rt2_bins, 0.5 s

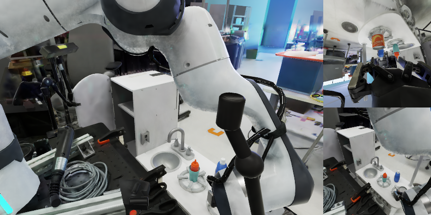R 565 -217 146, 58 60 -56, -69 72 6, 87. Camera 126 -460 677, 51 75 -42, 83 -56 0

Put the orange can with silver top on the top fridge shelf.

0 133 125 108 127 123 129 1
